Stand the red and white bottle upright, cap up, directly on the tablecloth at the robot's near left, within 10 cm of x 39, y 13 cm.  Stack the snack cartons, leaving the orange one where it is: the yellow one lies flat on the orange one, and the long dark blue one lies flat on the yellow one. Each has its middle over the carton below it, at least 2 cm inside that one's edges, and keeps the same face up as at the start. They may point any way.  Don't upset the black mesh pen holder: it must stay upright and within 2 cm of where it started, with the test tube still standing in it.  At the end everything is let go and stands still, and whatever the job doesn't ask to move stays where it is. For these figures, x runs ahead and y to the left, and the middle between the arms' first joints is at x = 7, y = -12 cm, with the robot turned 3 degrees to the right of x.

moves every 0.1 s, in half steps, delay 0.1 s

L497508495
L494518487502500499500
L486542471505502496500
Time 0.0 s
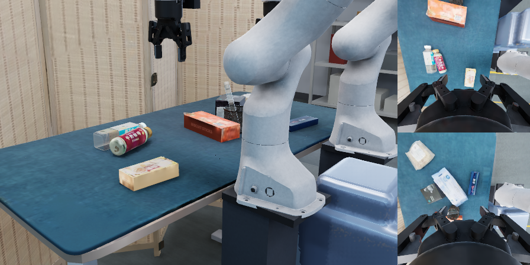C518 R566550643504600500575497434085e650463563 L479548553501600500575500433085e566463472

L479566457508504494500
L481560460506504495500
L480568454506504495500
L479572452506506495500
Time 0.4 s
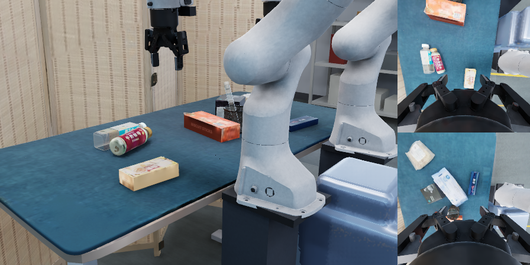C518 R566550643504600500575497434085e650463563 L477555548504600504575499433085e565463472

L475580448506506495500
L472588442507508492500
L470592439507508492500
L470594439507508492500
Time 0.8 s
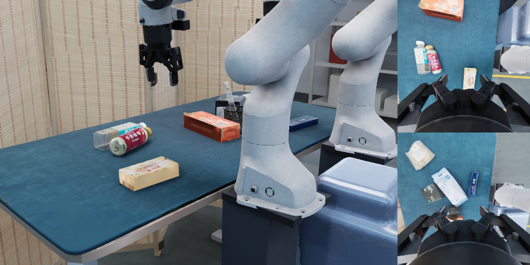C518 R566550643504600500575497434085e650463563 L474565541508599508573500432085e562462473

L470594439505506493500
L473592440505506493500
L473592440505508493500
L480568454503506496500
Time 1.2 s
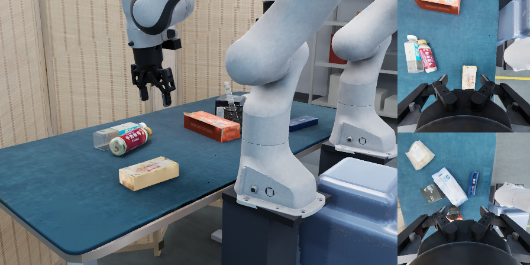C518 R566550643504600500575497434085e650463563 L470577533512598513572500431085e556459475

L480570454504506494500
L477574453504506494500
L475582448505508493500
L478590449507506492500
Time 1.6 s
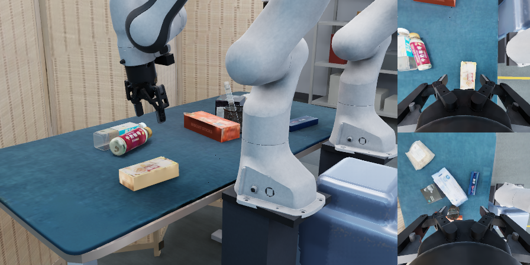C518 R566550643504600500575497434085e650463563 L467586526515598515570500429085e548457479

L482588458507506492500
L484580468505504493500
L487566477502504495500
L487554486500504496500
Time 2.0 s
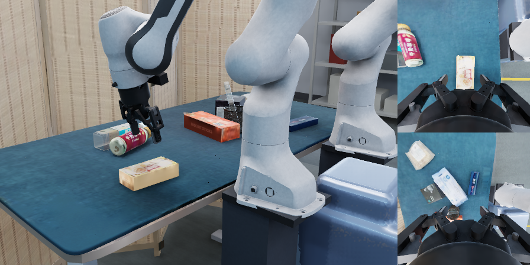C518 R566550643504600500575497434085e650463563 L466597520518597519570501428085e538456484

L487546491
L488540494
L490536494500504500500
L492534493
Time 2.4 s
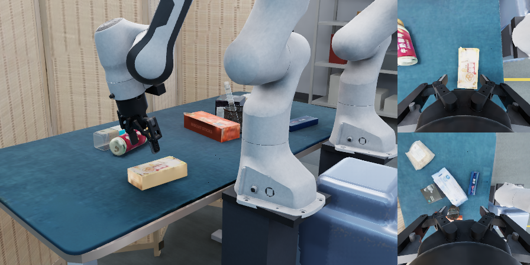C518 R566550643504600500575497434085e650463563 L465602519520596519569500428085e531456489

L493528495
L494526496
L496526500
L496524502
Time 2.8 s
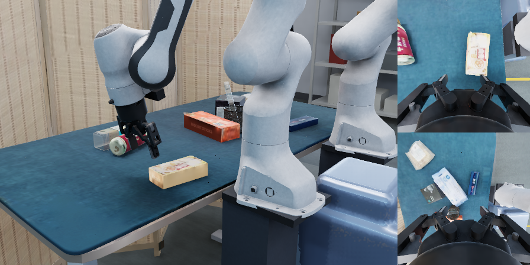C518 R566550643504600500575497434085e650463563 L465604518520596519569500427085e528456491

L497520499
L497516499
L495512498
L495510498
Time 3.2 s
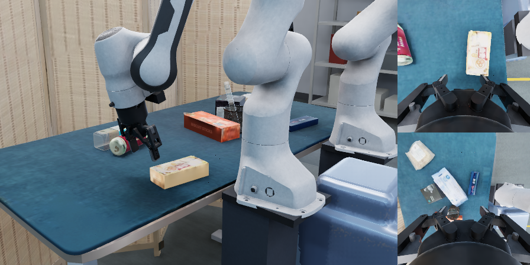C518 R566550643504600500575497434085e650463563 L465606518520596519569500427085e526456493

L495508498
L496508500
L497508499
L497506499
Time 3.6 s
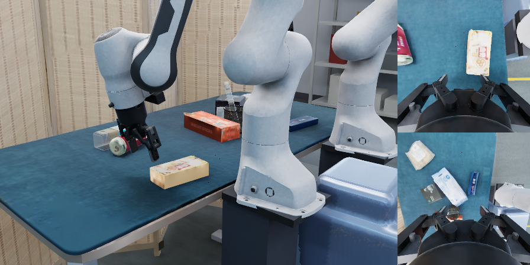C518 R566550643504600500575497434085e650463563 L464606518520596519568500427085e526456493

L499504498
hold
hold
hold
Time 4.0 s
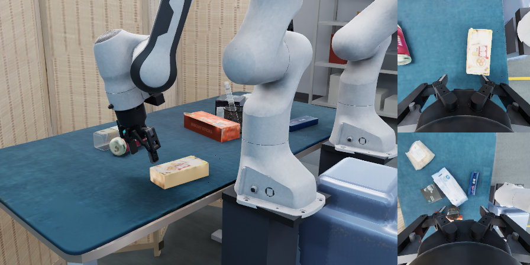C518 R566550643504600500575497434085e650463563 L464607518520596518568500427085e525456494

hold
L510498502503500496500
L521498503506502495500
L546498504510504489500
L566498504513506485500
L567496505513506485500
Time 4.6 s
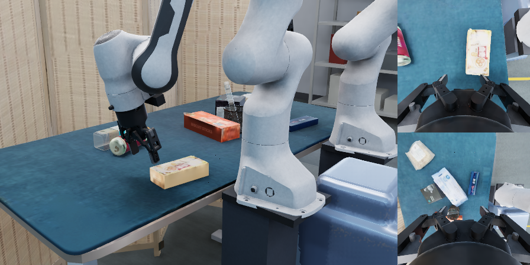C518 R566550643504600500575497434085e650463563 L467608518522595520567499426085e525456494

L566492508514504487500
L561488511514504487500
L557488512514504489500
L550488511513502489500
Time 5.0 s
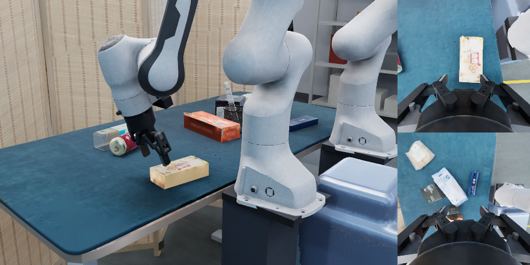C518 R566550643504600500575497434085e650463563 L474609518528593522565499424085e526456493

L545488510511502490500
L538488510510502493500
L536488509510502493500
L537488509510502493500
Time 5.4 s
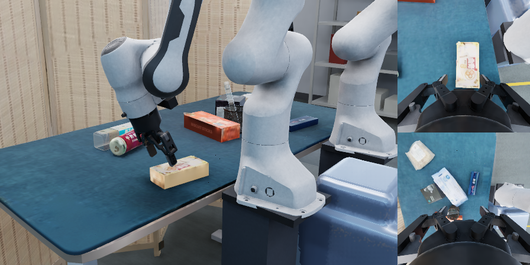C518 R566550643504600500575497434085e650463563 L477609518530592524564499423085e527456491

L537488509511500490500
L533488509510500493500
L526488508508500494500
L521488507506500495500
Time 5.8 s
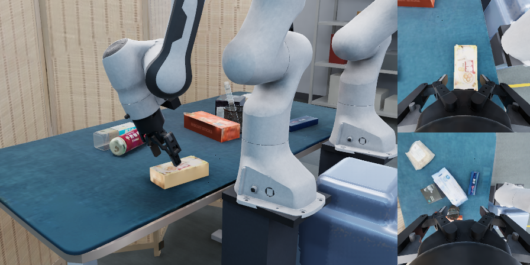C518 R566550643504600500575497434085e650463563 L480609518532591525563499423085e527456490

L519486507506500495500
L519488507507500497500
L519488507507500497500
L515488504505500497500
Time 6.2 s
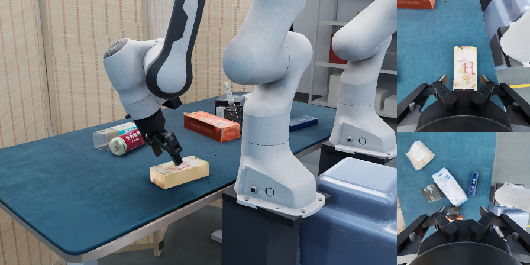C518 R566550643504600500575497434085e650463563 L481608519534590526563499422085e528456490

L510492502
L504494500
hold
hold
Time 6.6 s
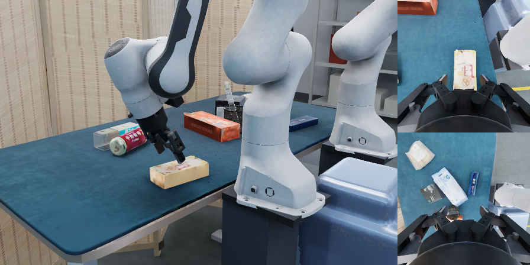C518 R566550643504600500575497434085e650463563 L482607520534589529564501423085e530456488

L500502496
L500504496
L500504496
L498504496
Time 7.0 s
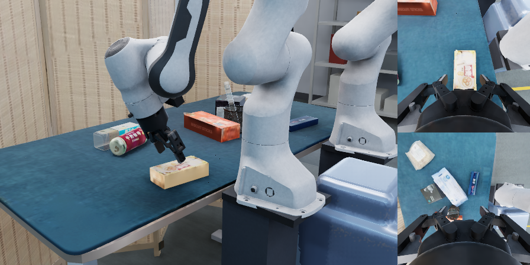C518 R566550643504600500575497434085e650463563 L482607519534590529563501423085e530456487

L499504498
L499502498
hold
hold
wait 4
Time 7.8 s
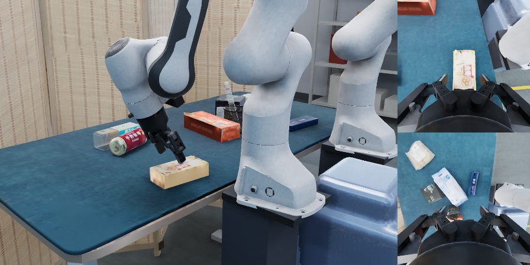C518 R566550643504600500575497434085e650463563 L483607519534590528563500422085e530456488

hold
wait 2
L501510502
L508520503
L512534507
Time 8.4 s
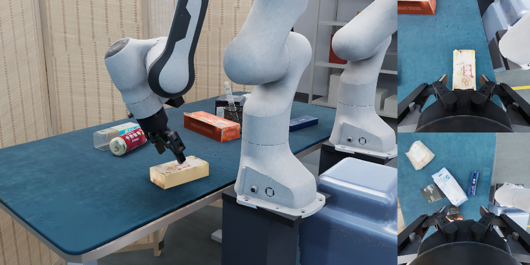C518 R566550643504600500575497434085e650463563 L483607519535590528563499423085e529456489

L515544513
L511540513
L511540510
L510536506
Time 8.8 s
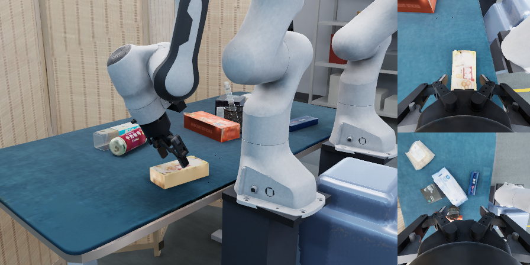C518 R566550643504600500575497434085e650463563 L485612521536589528564498424085e525456494

L506534508500504504500
L503528505501504506500
L502526504501504506500
L500524504501504506500
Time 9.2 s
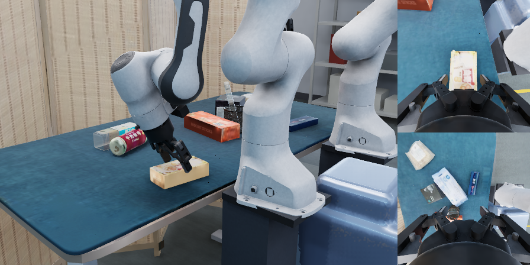C518 R566550643504600500575497434085e650463563 L487615521536589528564498423085e521457499

L500524504501502506500
L497520504500504504500
L497518504498504505500
L495518503499504507500
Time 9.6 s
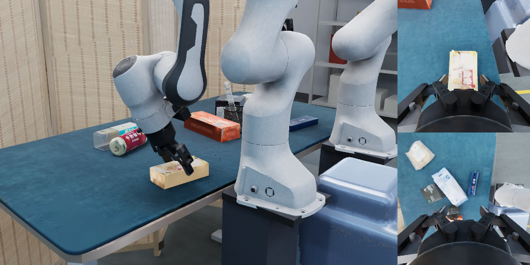C518 R566550643504600500575497434085e650463563 L488617522536589528564498424085e519458502

L495514503501504506500
L496512502501504506500
L496510500501502506500
L494508501501502506500
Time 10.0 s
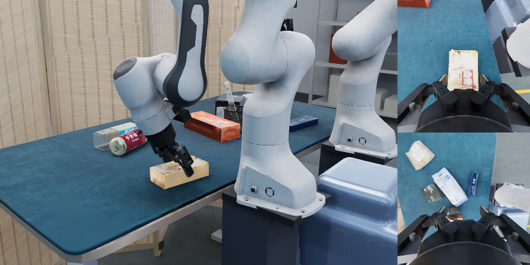C518 R566550643504600500575497434085e650463563 L488618522536589528564498423085e518458504

L494506501501502506500
L494506501501504506500
L496506500
L497504499
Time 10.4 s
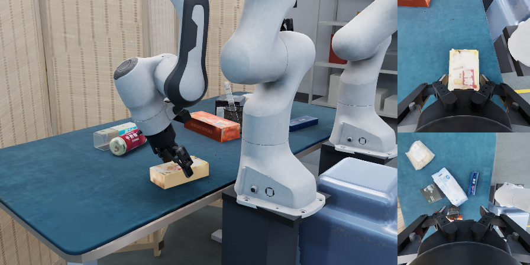C518 R566550643504600500575497434085e650463563 L487619523535589528563500423085e518458505

hold
hold
hold
hold
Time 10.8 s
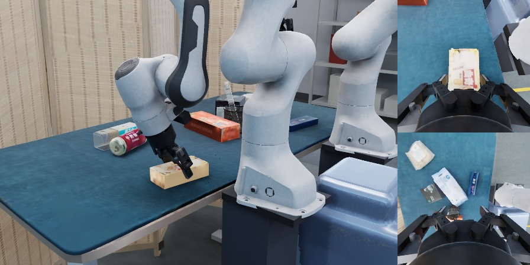C518 R566550643504600500575497434085e650463563 L487619522534590527563500422085e517458505

hold
hold
hold
hold
L501498502500500500460
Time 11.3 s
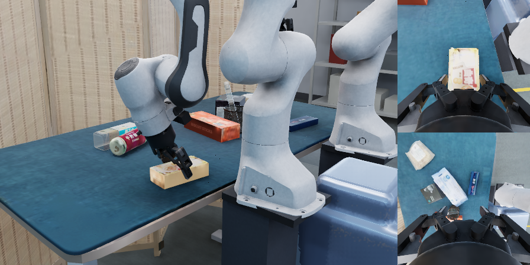C518 R566550643504600500575497434085e650463563 L487619522534590528563500422085e517458505

L501498502500498500460
L501498502500498500460
L501498502500498500460
L504494500500500500460e507496488
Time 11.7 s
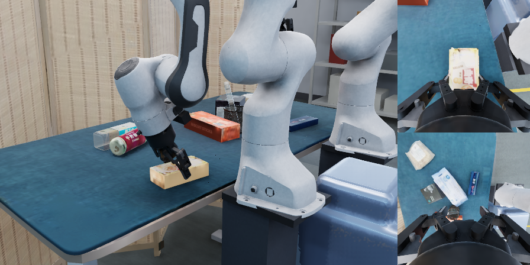C518 R566550643504600500575497434085e650463563 L487619522534590528564501423064e517458505

L506496499499500498460
L506496499499500498460
L506496499
L506496499
L506496499
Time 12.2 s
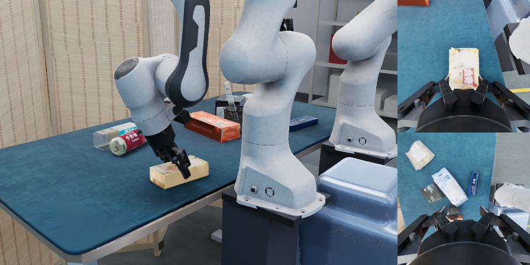C518 R566550643504600500575497434085e650463563 L487619522534590528563501422064e518458504

L504496500
L504486500
L503478501
L502452504
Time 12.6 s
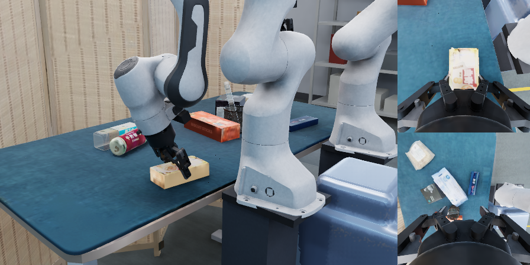C518 R566550643504600500575497434085e650463563 L487618521535590526562499422064e520458502

L503432505
L504414509505496502490
L506402513509494500490
L510414515509494500490
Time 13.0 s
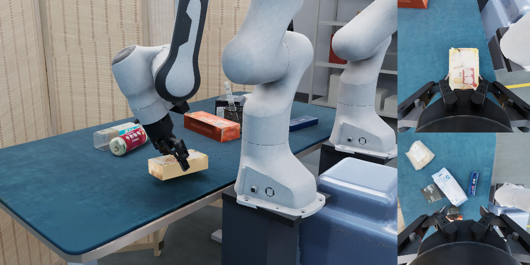C518 R566550643504600500575497434085e650463563 L486609520535591524562497421064e529456491

L510432515509494500490
L513458514506496499490
L515478508
L514492506
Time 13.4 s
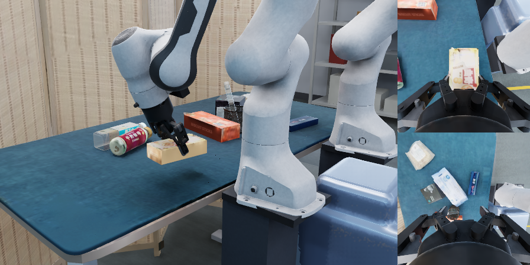C518 R566550643504600500575497434085e650463563 L485601522532590528564501423064e540456481

L513498505
L512498503
L510498502
L508498503
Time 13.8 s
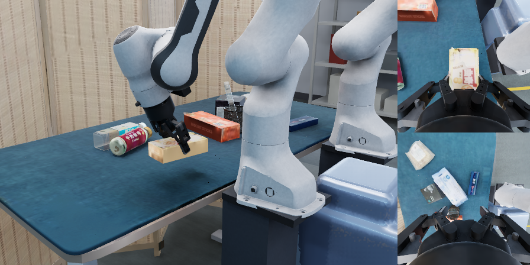C518 R566550643504600500575497434085e650463563 L487601522533590528564500423064e542456480

L504498503
hold
hold
hold
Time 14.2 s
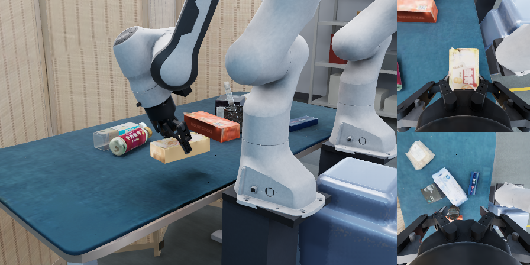C518 R566550643504600500575497434085e650463563 L487601522534590528564500423064e543457480

hold
L499492512
L501484524500498500490
L505468551500494500490
L508452576501490502490
L510446595503486501490
L513446605504486500490
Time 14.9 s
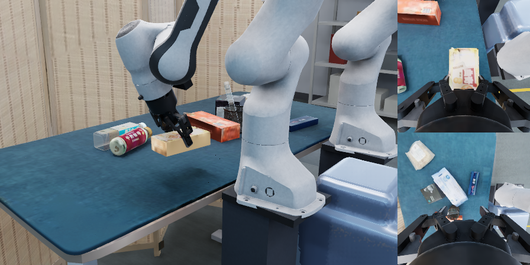C518 R566550643504600500575497434085e650463563 L488596529533590527566498425064e546457478

L515452606504486500490
L514466580504490500490
L511476579504490498490
L509482584504488498490
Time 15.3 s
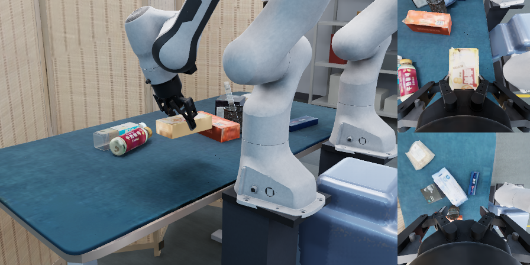C518 R566550643504600500575497434085e650463563 L490590542531590530570499429064e549458476

L509486598502486499490
L505492580501488502490
L502500583501488502490
L500508587501488502490
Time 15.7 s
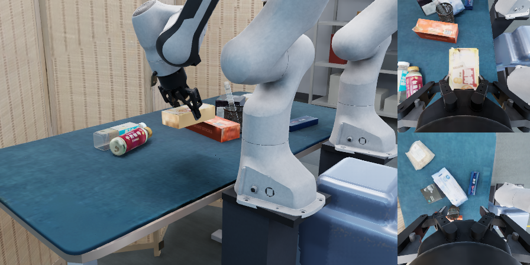C518 R566550643504600500575497434085e650463563 L493586554531589532574499432064e547458476

L499512596501486502490
L497516581499490503490
L496518584497490504490
L494518589497488504490
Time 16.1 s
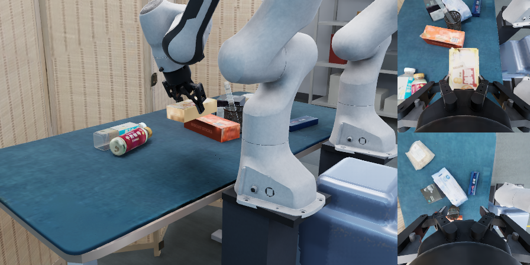C518 R566550643504600500575497434085e650463563 L495586566530589535577500436064e543457480

L496518597497486504490
L495518582497488504490
L494520585496488502490
L494520589497486504490
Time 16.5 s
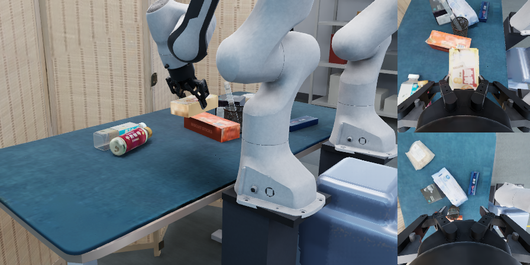C518 R566550643504600500575497434085e650463563 L497585578528589536580499439064e539455487

L494520598497484504490
L493520583497488504490
L494522585497488504490
L492522590497486504490
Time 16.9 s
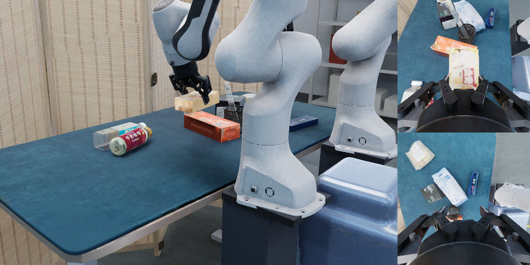C518 R566550643504600500575497434085e650463563 L499585590527589537582499443064e536455496

L492522599498484505490
L492522584498486505490
L493524588498486505490
L492526590497486504490
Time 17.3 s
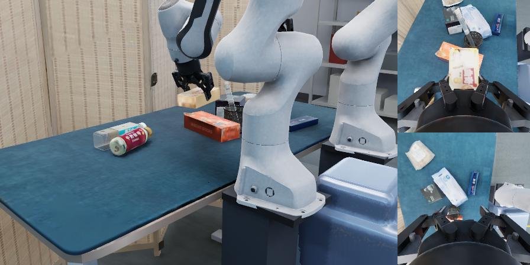C518 R566550643504600500575497434085e650463563 L500585602525589538585499448064e534455504

L493526601498484505490
L492526584500486504490
L493534588500486504490
L492542590500486504490
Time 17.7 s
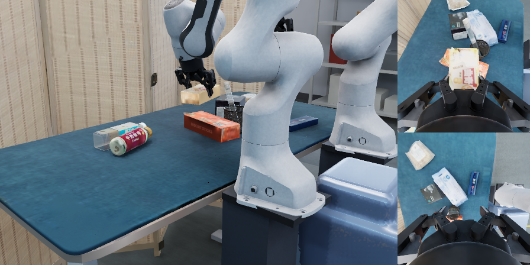C518 R566550643504600500575497434085e650463563 L502585613523589539588498452064e533457513

L491546597498484505490
L491544578498486505490
L489556574498486505490
L488566568498486505490
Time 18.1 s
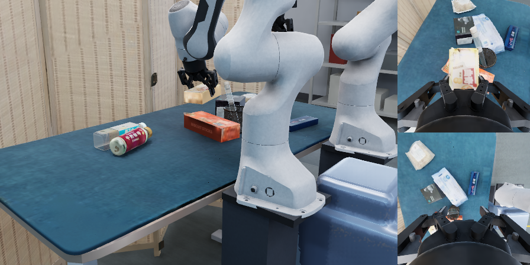C518 R566550643504600500575497434085e650463563 L504588624522589540590498456064e531460523

L487570564500486504490
L486558549501490506490
L484560536499492507490
L482556527499494507490
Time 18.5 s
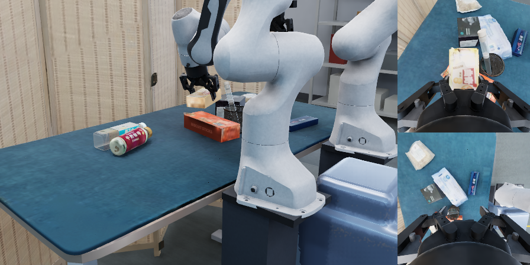C518 R566550643504600500575497434085e650463563 L504594631521589540591497460064e530463531

L482554522502494508490e482530551
L480548518502496508490e481526544
L480546514502498508490
L477544507502500508490
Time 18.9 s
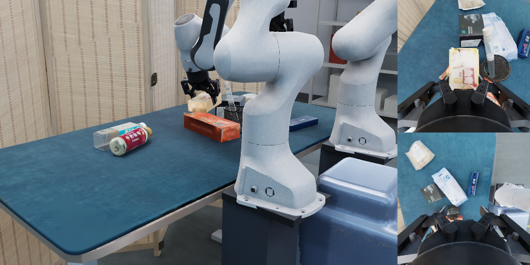C518 R566550643504600500575497434085e650463563 L505599634520590540592496462064e529465535

L473542504502500508490
L475538503502500508490
L477536502502500508490
L477536502502500508490
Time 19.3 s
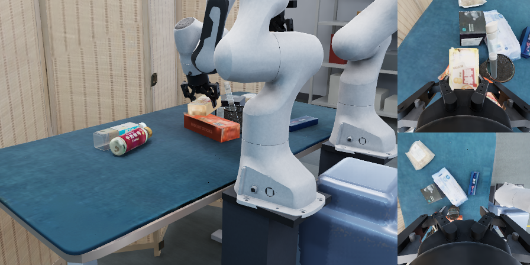C518 R566550643504600500575497434085e650463563 L505601634520590540592496462064e528467537

L477534502502500508490
L477532502502500508490
L477530502502500508490
L476526501502500508490
